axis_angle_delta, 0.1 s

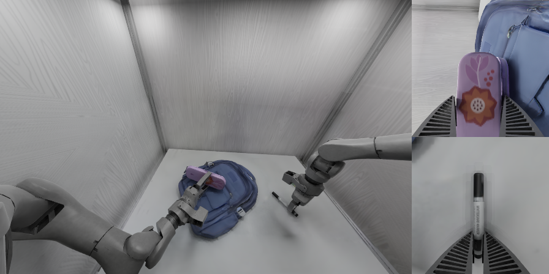R 342 -428 17, -3 -2 -100, 47 -89 0, 15. L 432 15 141, 83 -53 -18, -12 15 -98, 83. Base. Camera 46 26 675, 83 0 -55, -1 -100 0

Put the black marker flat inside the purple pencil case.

right position: -0.1 0.2 1.8; rotation: 0.79 0.61 -0.09 0.2; gripper: 1.0
left gripper: 7.7
base: 0.0 0.0 0.0
